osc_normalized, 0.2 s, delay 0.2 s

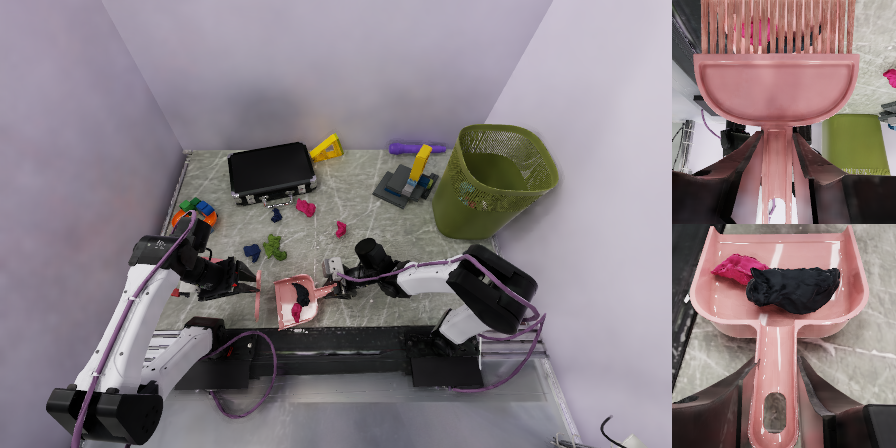R 137 14 52, -15 90 -41, 98 18 3, 26. L 114 191 179, 2 -42 -91, 100 6 0, 22. Camera -122 7 858, 52 -3 -86, -2 -100 2

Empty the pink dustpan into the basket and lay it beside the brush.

[0.000, 0.000, 0.000, -0.001, -0.003, -0.002, 1.00, 0.155, 0.003, 0.006, 0.012, 0.005, -0.023, 1.00]
